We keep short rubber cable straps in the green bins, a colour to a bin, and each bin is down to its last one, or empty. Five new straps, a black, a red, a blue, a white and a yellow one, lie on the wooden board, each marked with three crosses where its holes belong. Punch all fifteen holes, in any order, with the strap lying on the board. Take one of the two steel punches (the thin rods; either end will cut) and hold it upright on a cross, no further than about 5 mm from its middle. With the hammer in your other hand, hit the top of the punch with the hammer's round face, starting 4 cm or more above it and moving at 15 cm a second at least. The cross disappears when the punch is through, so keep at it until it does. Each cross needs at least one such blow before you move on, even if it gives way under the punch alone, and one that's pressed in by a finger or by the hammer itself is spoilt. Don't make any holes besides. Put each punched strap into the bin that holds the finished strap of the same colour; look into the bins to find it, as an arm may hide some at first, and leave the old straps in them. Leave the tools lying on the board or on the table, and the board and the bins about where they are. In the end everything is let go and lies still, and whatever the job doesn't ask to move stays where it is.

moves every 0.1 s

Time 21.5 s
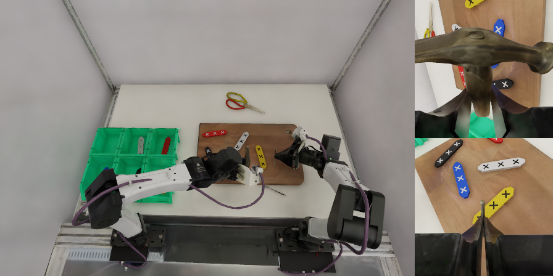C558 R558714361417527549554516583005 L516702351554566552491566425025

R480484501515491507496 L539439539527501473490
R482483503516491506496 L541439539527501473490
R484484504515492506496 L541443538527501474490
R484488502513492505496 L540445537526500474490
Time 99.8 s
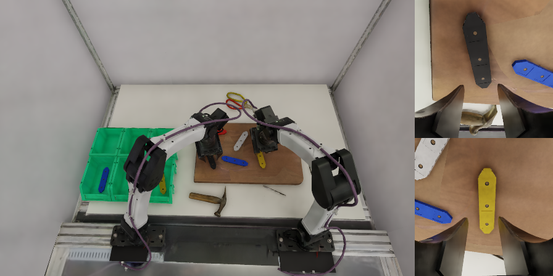C558 R548725371492593535599503514043 L495728366502598518597494523045

L504490518505488498500
L504490515505492498500
L503490512504494499500
L502490510504495499500
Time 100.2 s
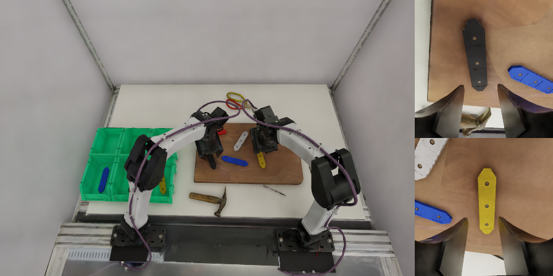C558 R548725371492593535599503514043 L496728368502598519596493527045

L502490510504496499500
L501492509504497500500
L500494506502498500500
L499496503
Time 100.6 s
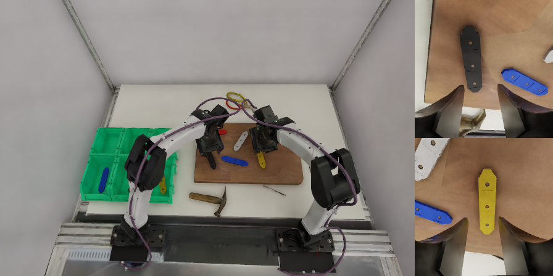C558 R548725372492593535599503515043 L497726370502597523595491530045

hold
L498501498
L499501498
L500501498
